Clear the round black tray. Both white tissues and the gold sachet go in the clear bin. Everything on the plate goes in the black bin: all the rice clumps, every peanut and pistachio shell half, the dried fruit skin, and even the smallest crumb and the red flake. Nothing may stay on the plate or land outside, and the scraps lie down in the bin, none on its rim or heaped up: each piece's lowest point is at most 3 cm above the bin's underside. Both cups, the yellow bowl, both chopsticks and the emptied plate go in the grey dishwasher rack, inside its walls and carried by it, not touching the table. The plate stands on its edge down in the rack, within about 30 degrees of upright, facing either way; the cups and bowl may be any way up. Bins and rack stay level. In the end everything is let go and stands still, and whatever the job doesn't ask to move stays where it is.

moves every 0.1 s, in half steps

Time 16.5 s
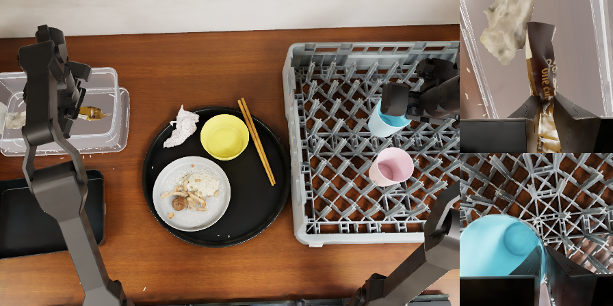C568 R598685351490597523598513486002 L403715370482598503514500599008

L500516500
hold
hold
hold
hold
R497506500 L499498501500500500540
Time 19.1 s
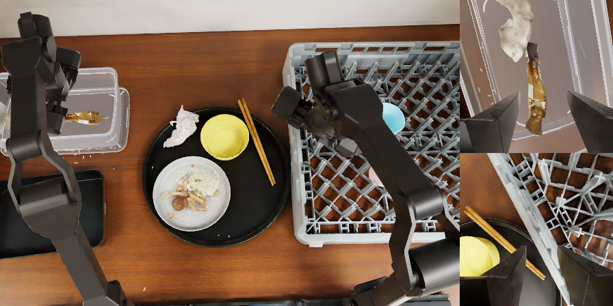C568 R541692346492595530585522452030 L404696368477596518515485598048

R366546493500522508500
R373554495498518507500
R376556495500514506500
R411542498500510503500
R439530499500508503500
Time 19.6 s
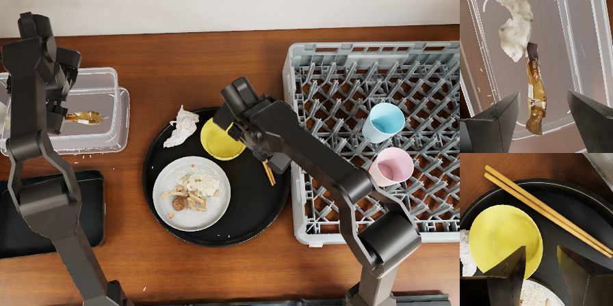C568 R513705344493595530577525442030 L404696368477596518515485598048

R472512502
R491502502
hold
hold
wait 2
R500516500
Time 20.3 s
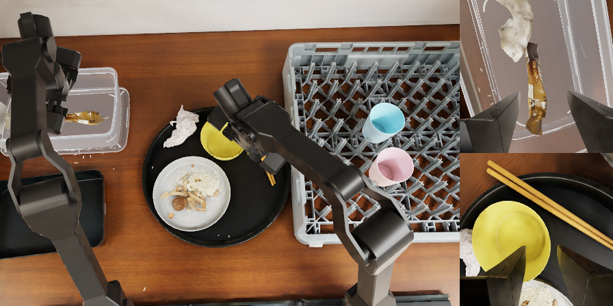C568 R511706345493595531576525440030 L404696368477596518515485598048

R499536499
R499550499
R499552499
R500546500
R500540500
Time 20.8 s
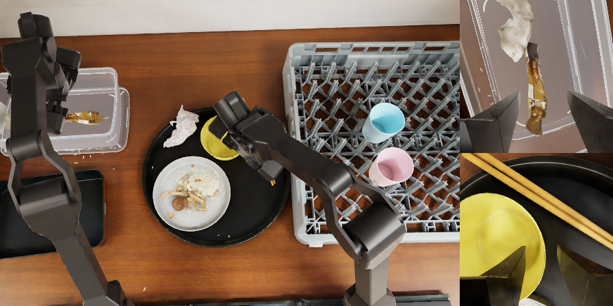C568 R510717344493595531576525441030 L404696368477596518515485598048

R501524501500500500469
R500512500500500500469
R499502499500500500483
hold
L523500498502490496500
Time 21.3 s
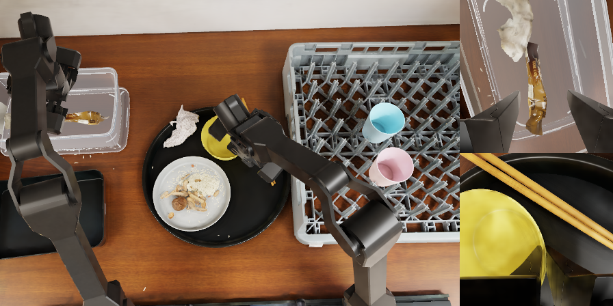C568 R510719344493595531576525441001 L404696368477596518514485598048

L545496496505480493500
R501486499 L594496495509460489500
R503472500 L625494494511446485500
R503438500 L646492493513438482500
R506416500 L646490493513436482500
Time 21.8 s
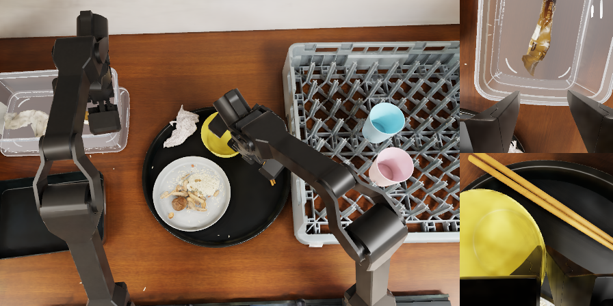C568 R511712344493595531576525440001 L431694366479596517473478594048

R535416509 L645498492511438482495
R566430518 L646502493511442482495
R595446527 L643514493509452486500
R604448530 L640522493508458488500
R605450531 L605518496506470492500
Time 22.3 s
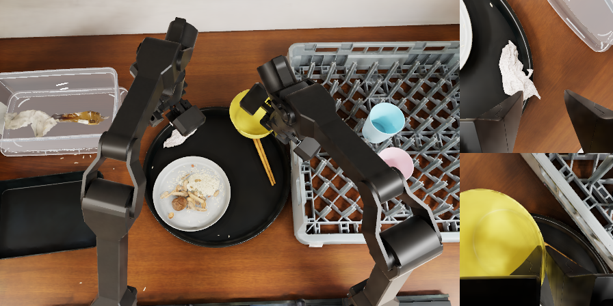C568 R530696350493595531576525440001 L466697364482597516433476571042

R602454528501500499499 L571514497503480494500
R573466520 L530508500501490499500
R549476515 L510502499
R521488505
R507494502
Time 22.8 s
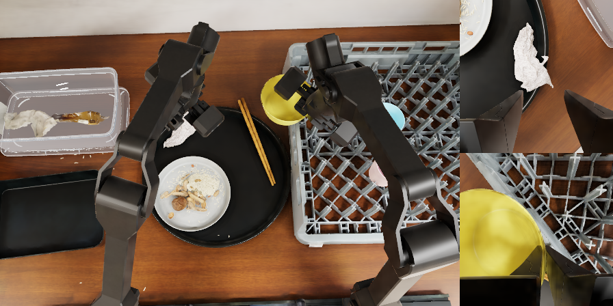C568 R545690354493595531576526440001 L472698364481597516429475566042

hold
hold
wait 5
R518498511 L500518500499496499500
R535498517 L497534503501492499500
R575500537 L494558503500490500500
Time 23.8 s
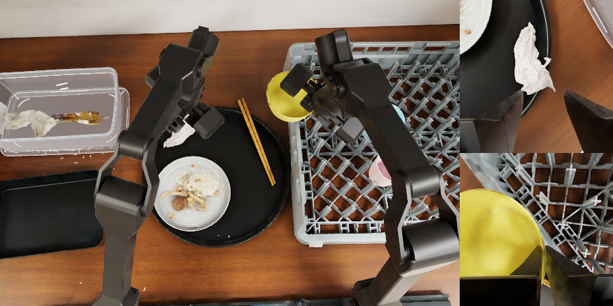C568 R549689357492594532576526440001 L471703364481597516427475563042

R603502552499498499499 L494570503500486500500
R624498558 L496564504500492500500
R627498552 L499558501
R630500538499500499499 L501550501
R633498527 L500550500
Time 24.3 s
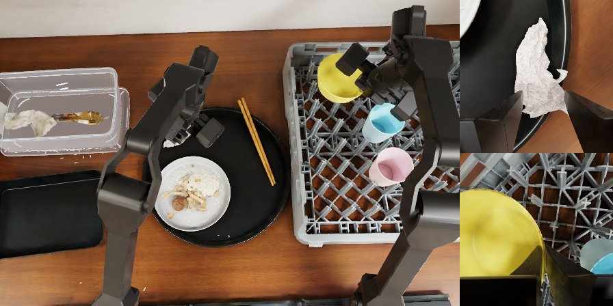C568 R580689369493595531576525441001 L470717364480597515424475560042

R624500514 L501546501
R610500505 L501540501
R566518501 L500524500
R531534501 L499510499
R504540502 L499508499
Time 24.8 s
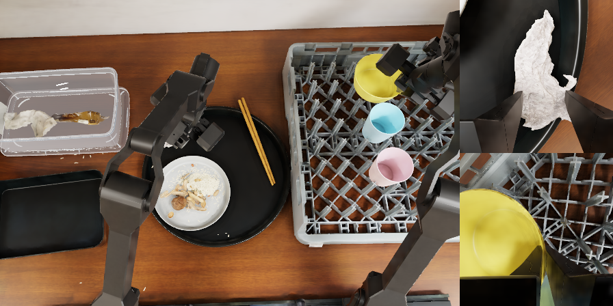C568 R599693370492595531577525441001 L470722364480597516424474560042

R500532500 L499510499
R501518499 L500510497499498499460
R501506499 L500512497497500500460
L502514496496500498473
L502510496497500500476
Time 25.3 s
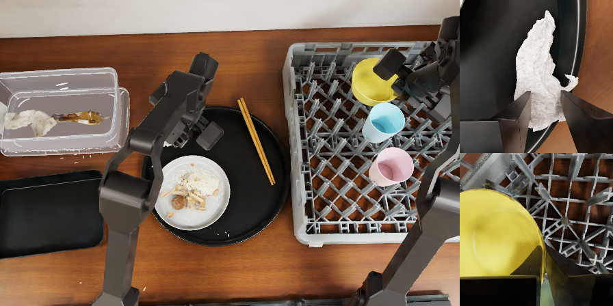C568 R599696370492595531577526441001 L470722365480596517423474559026

L500510494497500500476
L500512494497500500476
L500494494
L500474494
L495436494
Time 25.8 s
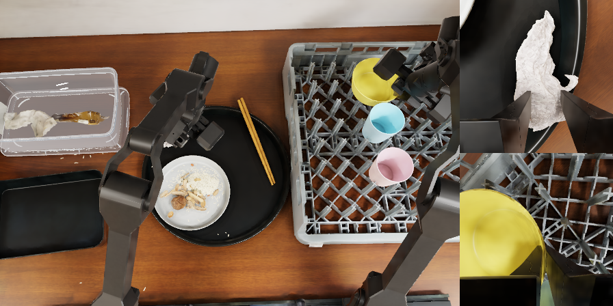C568 R599696370492595531577526441001 L470720364480597515423475559026

L489398497
L490406498
L490434498
L497472500
L500492500
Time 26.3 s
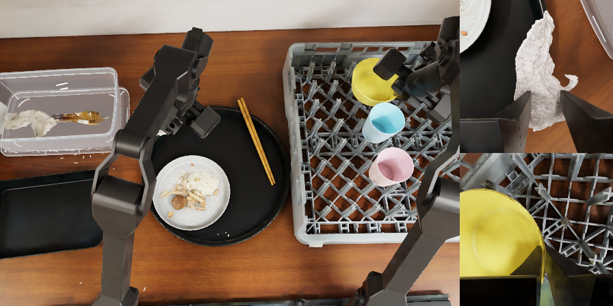C568 R599696370492595531577526441001 L469703364480597515423475559025

hold
hold
hold
R500500500501500499523 L486484499499506501490
R500500500501500499523 L475470499496510504490
R500480500501500499517 L439448502493524507490
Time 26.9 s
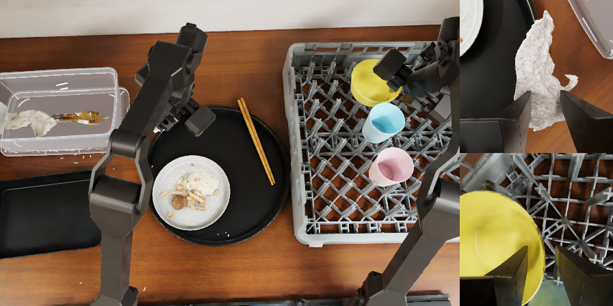C568 R599696370492595531577526441025 L465699364480597514427476564025

R502464496503500500500 L409438502488538511490
R502428493507500499500 L380462502484550515490
R500402492510500496500 L368486504481556515490
R502414493510500496500 L363502504480558516490
R502442493506500497500 L361500506482558516490
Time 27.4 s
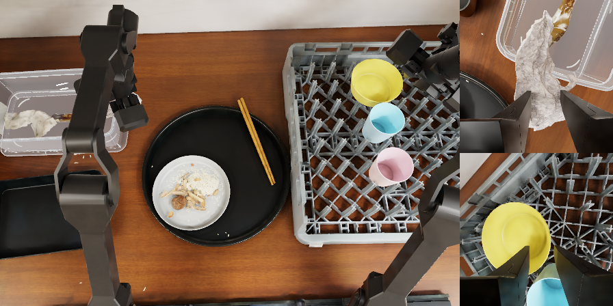C568 R599678369494593537577528443024 L434693366475596509465482592025

R502478496 L371506505482556516490
R500492500 L379514505481554515490
L416544509481532506490
L446570509482510498490
L474576507485498495490
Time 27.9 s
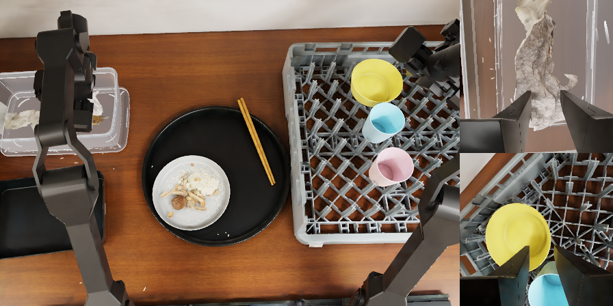C568 R599676369494593537577528443024 L412703367473596501493497600025

L483566505489500497490
L490544504
L497532503
L500522500
L501510499
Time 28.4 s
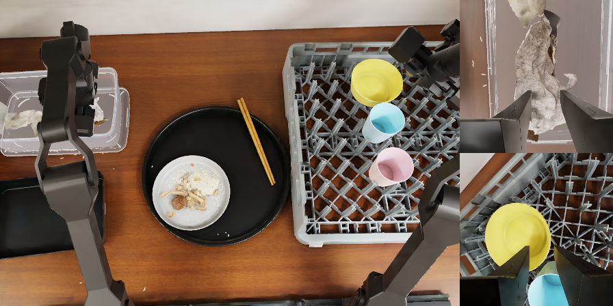C568 R599676369494593537577528443024 L411711368474596499494499600025

L501506499
L501506499
L501506499
L500506500
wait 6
L501500499500500500524
L500498500500500500524
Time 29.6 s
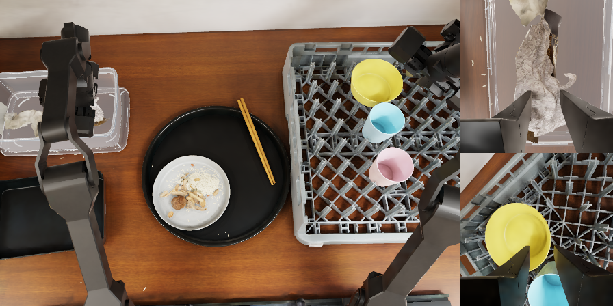C568 R599676369494593537577528443024 L411713368474597498494500600035

L500498500500500500523
L501494501
L500472497504500502500
L500454494508500503500
L509426489513502505500
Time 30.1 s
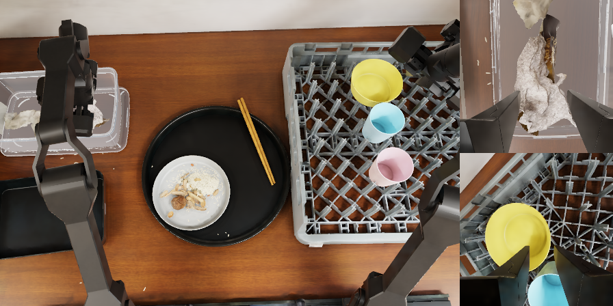C568 R599676369494593537577528443024 L411709367474596500494498600048

L515410481517504506500
L553440463500534508500
L586476446483560511500
L612500432473578514494
L619502429473578514494
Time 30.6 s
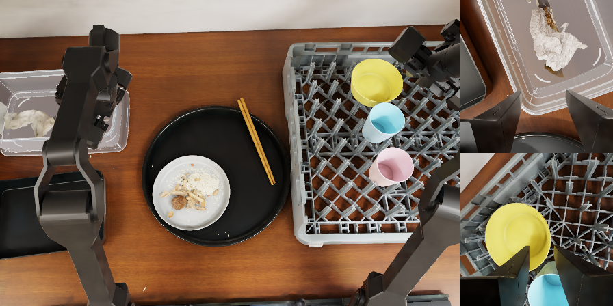C568 R599676369494593537577528443024 L431697355468595506535506593041

L621500427473580514494
L622500429473582514500
L623502427473582514494
L623502427471582516500
L622502426471582516500
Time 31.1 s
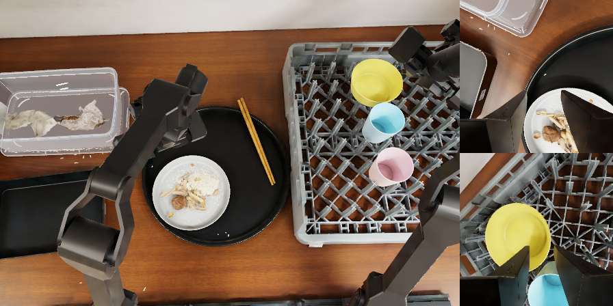C568 R599676369494593537577528443024 L463697337462592509585531543035

L621500427473580514500
L621510427475572512496
L619518429477566510500
L616532431481552509500
L615540435486542505500
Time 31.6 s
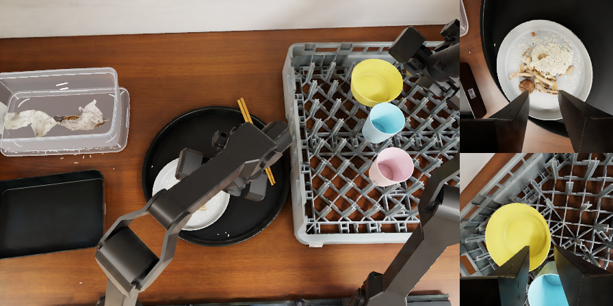C568 R599676369494593537577528443024 L494703318460591513590542484029

L584534453490528504500
L558524468494518503500
L526510487499508501500
L510502496
L500496503
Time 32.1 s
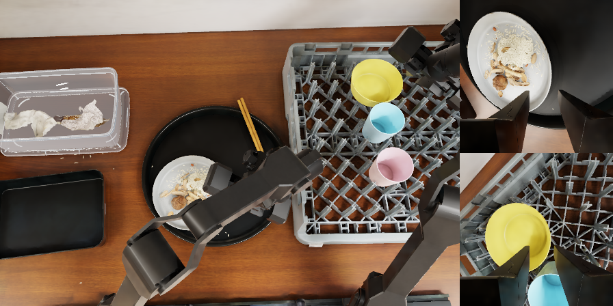C568 R599676369494593537577528443024 L504707312460591514586542473029

hold
hold
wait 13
L496514501
L490528504
L487546507
